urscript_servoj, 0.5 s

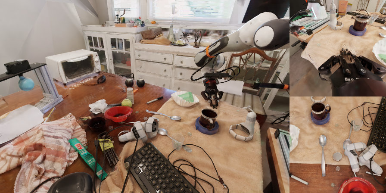R joints -43 60 -4 -73 17 77 11, 392 -294 17, -40 75 -53, 89 47 0, 25. Camera 381 537 512, 45 -73 -52, -85 -52 -1
servoj([-0.7471, 1.0414, -0.0636, -1.2686, 0.2935, 1.3372, 0.1922])
rq_move(181)

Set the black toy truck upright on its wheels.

servoj([-0.7846, 0.9352, -0.0574, -1.3834, 0.3780, 1.3777, 0.1266])
rq_move(255)
